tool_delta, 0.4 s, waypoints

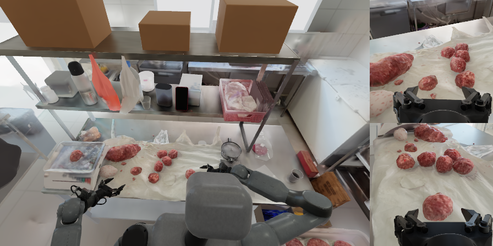R 103 1064 551, -72 62 31, 39 0 92, 88. L -385 953 436, 36 56 74, 90 1 -44, 89. Camera 1145, 1 72 70, 100 -1 0

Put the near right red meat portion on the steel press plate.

R488498584500500500501
